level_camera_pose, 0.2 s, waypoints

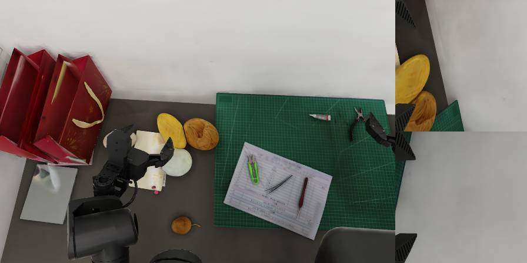R 561 728 324, -22 26 94, 97 0 22, 108. L -122 740 247, 27 59 76, 94 0 -33, 108. Camera 856, 1 95 32, 100 -1 0
R640682331478526594597500522108 L469685312527559576594500467108

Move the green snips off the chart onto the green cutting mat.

R639682330479532592597501522067
